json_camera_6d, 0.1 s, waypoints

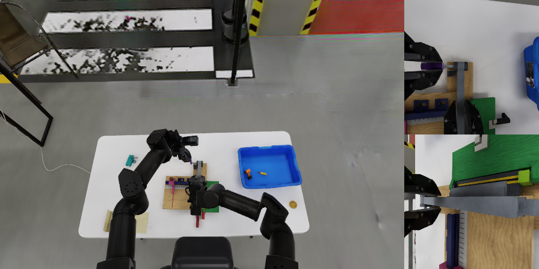R -21 233 1315, 3 -10 99, -100 -1 3, 25. L -74 131 1337, 35 47 81, -4 87 -49, 14. Camera 1339, -2 -49 -87
{"right": {"position": [-0.021, 0.233, 1.315], "rotation": [-0.008, 0.995, 0.102, -1.000, -0.011, 0.026], "gripper": 0.025}, "left": {"position": [-0.074, 0.131, 1.337], "rotation": [0.934, -0.143, -0.326, -0.037, 0.873, -0.487], "gripper": 0.014}}

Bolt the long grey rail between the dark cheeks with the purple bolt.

{"right": {"position": [-0.019, 0.234, 1.317], "rotation": [-0.011, 0.995, 0.097, -0.999, -0.014, 0.034], "gripper": 0.024}, "left": {"position": [-0.071, 0.131, 1.337], "rotation": [0.934, -0.142, -0.327, -0.038, 0.873, -0.486], "gripper": 0.000}}
